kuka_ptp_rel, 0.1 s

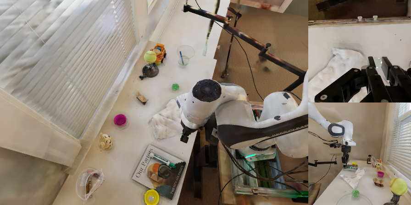R joints 6 -30 0 -153 1 124 24, 365 40 80, -1 2 -100, 32 95 2, 19. Camera 486 267 799, 3 -45 -89, -100 -8 1

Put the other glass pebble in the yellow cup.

PTP_REL {A1 0.43, A2 0.82, A3 0.66, A4 0.75, A5 0.17, A6 0.10, A7 0.67}
GRIP(0.2)
